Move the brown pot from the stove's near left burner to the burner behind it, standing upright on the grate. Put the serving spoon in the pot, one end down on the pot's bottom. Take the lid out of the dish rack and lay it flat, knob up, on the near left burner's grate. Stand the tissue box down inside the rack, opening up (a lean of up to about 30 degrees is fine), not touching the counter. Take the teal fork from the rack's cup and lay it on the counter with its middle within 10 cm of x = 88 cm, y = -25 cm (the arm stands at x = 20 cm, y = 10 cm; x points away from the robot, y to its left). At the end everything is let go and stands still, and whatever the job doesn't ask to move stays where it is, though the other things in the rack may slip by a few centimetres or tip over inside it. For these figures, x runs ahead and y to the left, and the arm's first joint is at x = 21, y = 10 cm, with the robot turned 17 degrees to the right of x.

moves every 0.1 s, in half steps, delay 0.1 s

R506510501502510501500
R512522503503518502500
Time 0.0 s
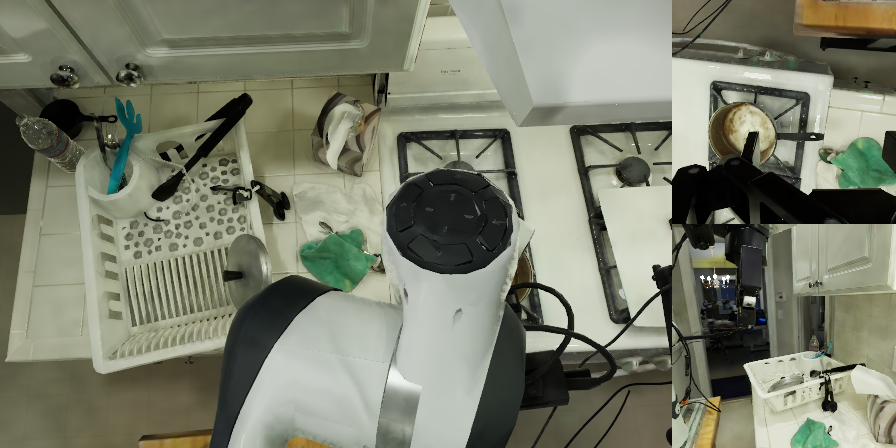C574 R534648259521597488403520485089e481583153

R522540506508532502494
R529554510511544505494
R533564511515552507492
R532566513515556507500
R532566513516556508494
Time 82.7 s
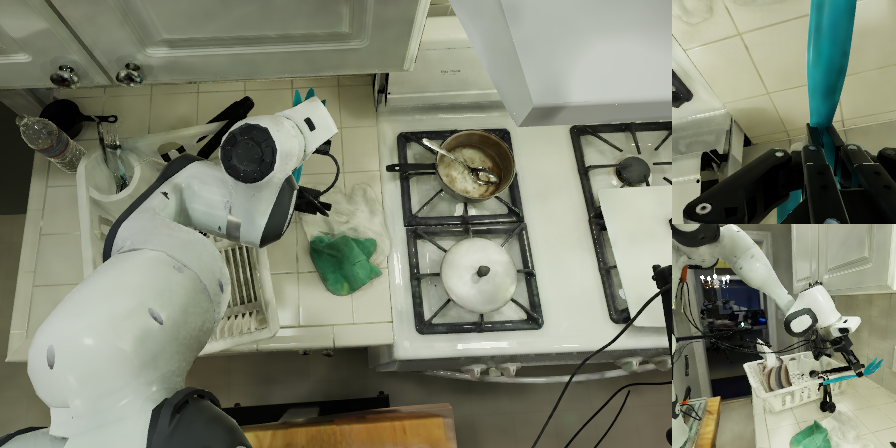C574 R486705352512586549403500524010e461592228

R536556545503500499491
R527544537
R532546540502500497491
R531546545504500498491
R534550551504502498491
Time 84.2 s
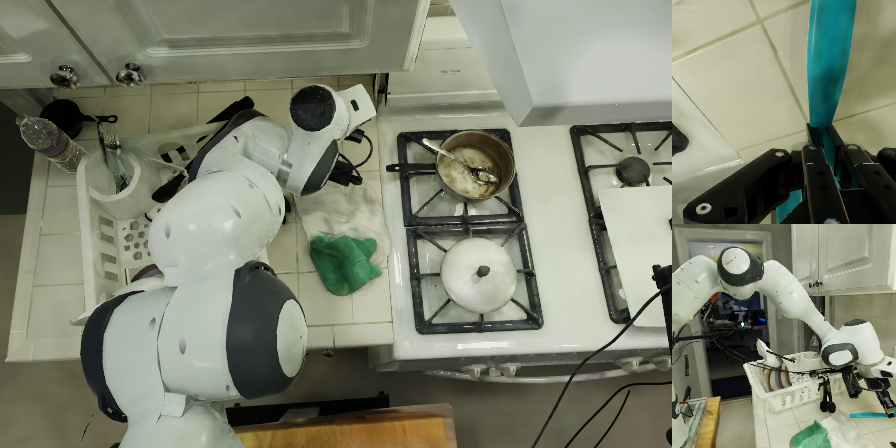C574 R500737372509594534406498533010e466619255

R490516529483498501491
R493510524486498501491
R493506519487498499491
R496504514489496498491
R497504510493496496491
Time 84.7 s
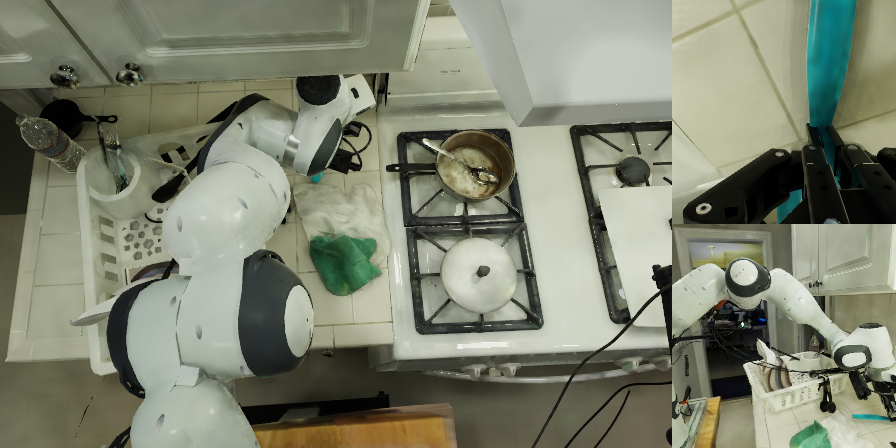C574 R499742376506596527406497533010e467626259

R497504505493498496491
R495498501496498495491
R495494501496498495491
R495494501496496495491
R495494501496496495491
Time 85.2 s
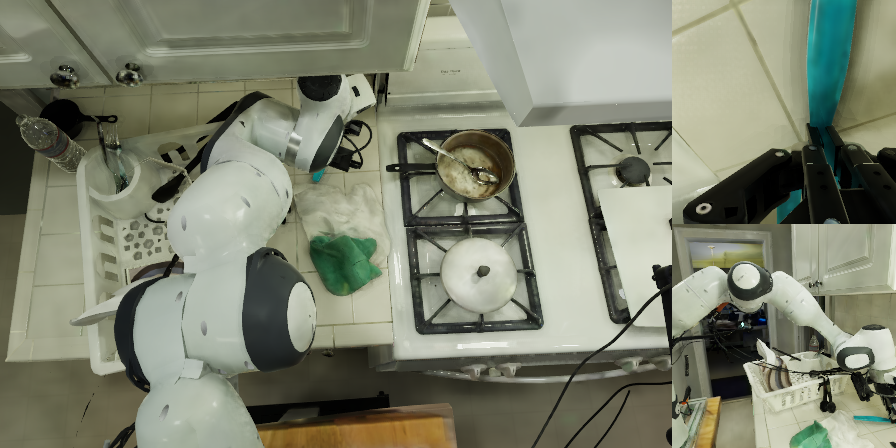C574 R499744376506596526406497533010e468628260

R495494501496496495491
R495494501496498495491
R495494501
R496494500498498499527
R496494500498500499527
R497494498500500500526
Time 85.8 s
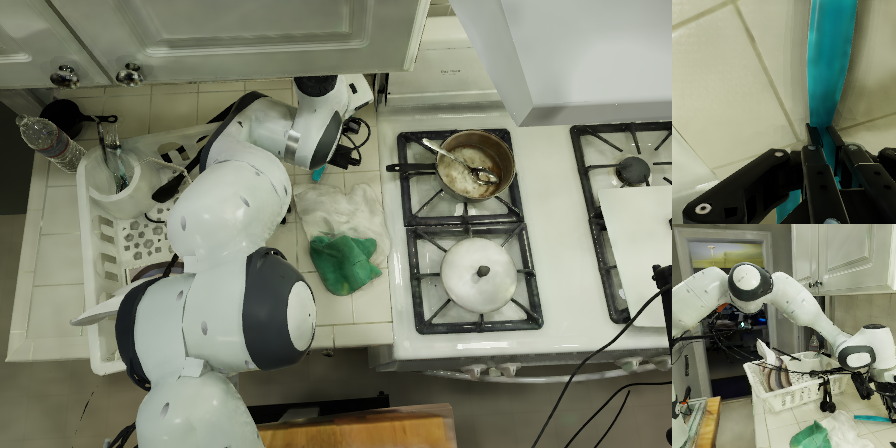C574 R499744377508597525405499532019e468629260

R498496496500500500517
R500496496500500500508
R500496496
R502496497
R500498496
R500498496
R499498495
R499498495
R499498495
R499498495
R498498496
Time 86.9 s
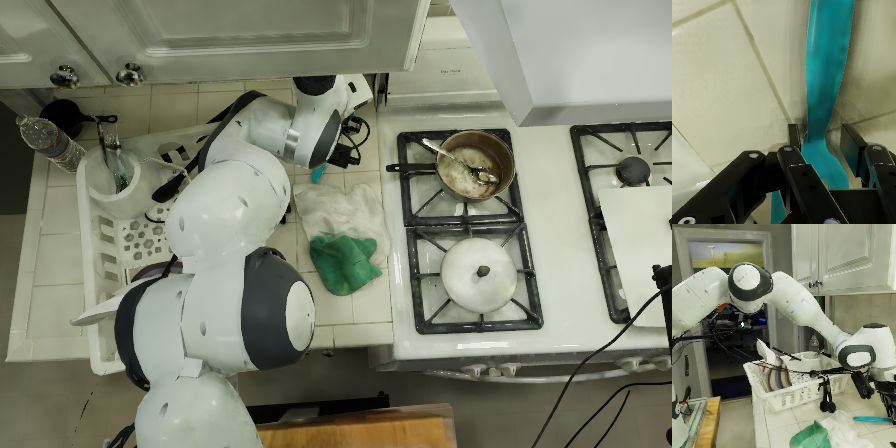C574 R499743377508597524405500532036e468628260

R499498497
R499496497
R498496499
R498496499
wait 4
R499488497
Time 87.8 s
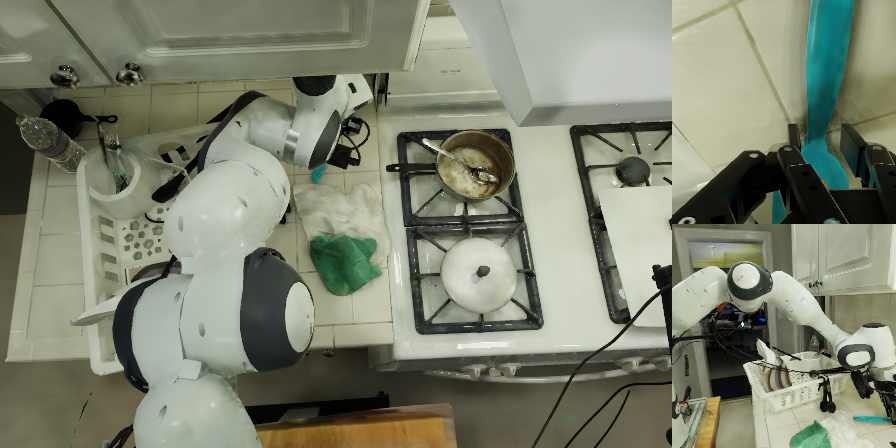C574 R498743376508597524405500532036e467626259

R497472493
R497448477505500499500
R499428464507500497500
R503418437516500493500
R507416415521498492500
R509426405524496491500
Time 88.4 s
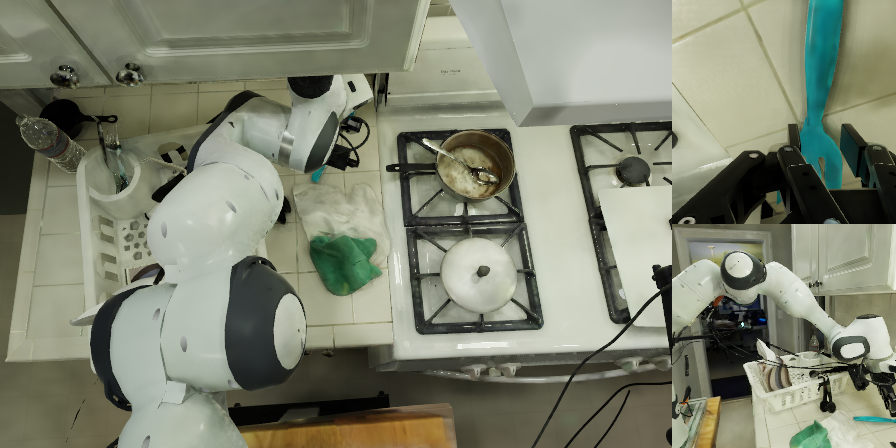C574 R499733373510595529406500533036e466619255

R508438402523496493500
R505458426515496495500
R503472453508496498500
R501484479505496499500
R502488497504496498500
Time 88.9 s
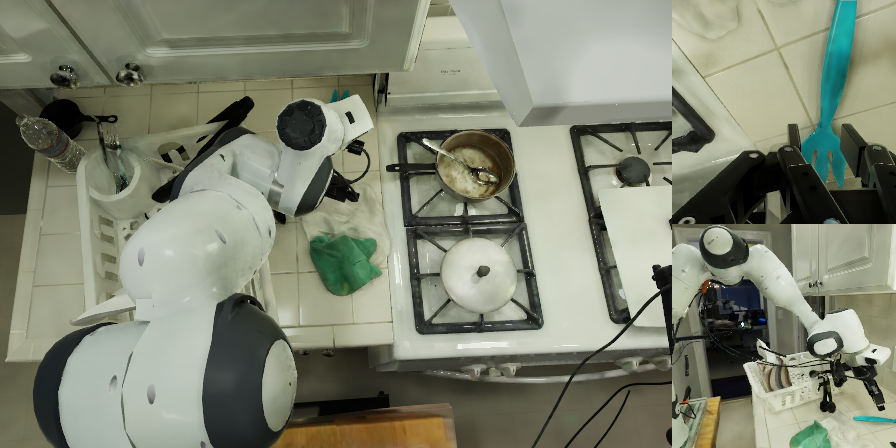C574 R499725359513592538406499533036e465605245

R504492505504496498500
R504492509504496498500
R504494509
R502496508
R501498505
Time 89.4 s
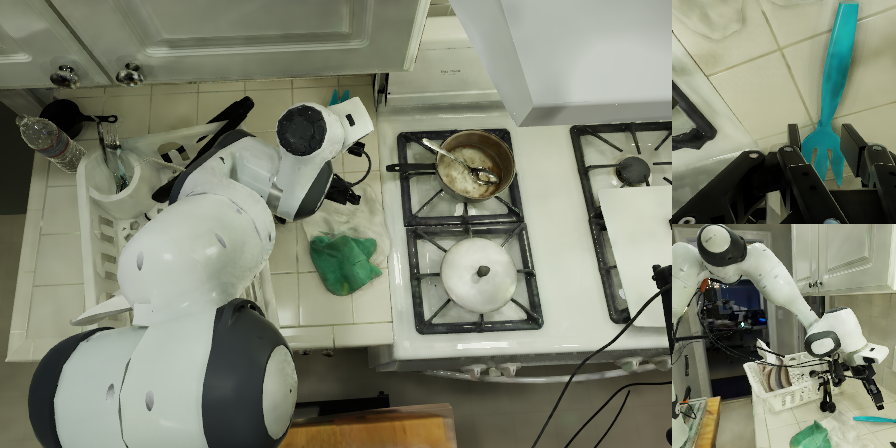C574 R500724359513591540405500532036e465604244

R501498505
R500498504
R500500504
R500500504
R500500504
R500500504
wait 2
